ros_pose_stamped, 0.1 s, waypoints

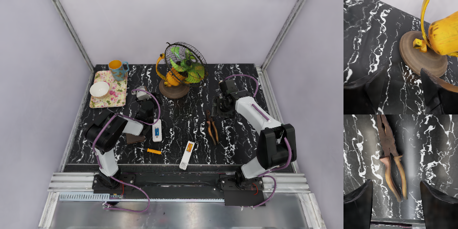R 310 -214 102, 37 8 -93, -4 -99 -10, 72. L 435 132 112, 99 3 -11, 7 -92 38, 59. Camera -176 9 951, 51 2 -86, 1 -100 -2
right_pose: {position: {x: 0.3104, y: -0.2137, z: 0.1021}, orientation: {x: -0.981, y: 0.030, z: -0.187, w: 0.046}}
right_gripper: {position: 0.0725}
left_pose: {position: {x: 0.4347, y: 0.1321, z: 0.1121}, orientation: {x: 0.728, y: 0.158, z: 0.656, w: 0.121}}
left_gripper: {position: 0.0588}

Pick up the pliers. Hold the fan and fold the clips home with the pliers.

right_pose: {position: {x: 0.2987, y: -0.2042, z: 0.0926}, orientation: {x: -0.993, y: -0.016, z: -0.115, w: 0.029}}
right_gripper: {position: 0.0724}
left_pose: {position: {x: 0.4647, y: 0.1086, z: 0.1267}, orientation: {x: 0.697, y: 0.175, z: 0.681, w: 0.137}}
left_gripper: {position: 0.0528}
